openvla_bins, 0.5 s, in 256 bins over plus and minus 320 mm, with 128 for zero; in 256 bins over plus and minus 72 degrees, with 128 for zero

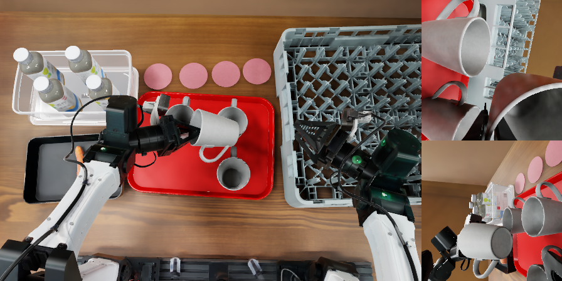R 194 -19 667, -77 -51 38, 28 26 92, 88. L -37 -19 735, 89 -14 44, 37 -37 -85, 7. Camera 880, -2 -23 -97

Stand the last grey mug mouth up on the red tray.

151 148 125 164 209 139 238 106 148 141 139 65 155 0
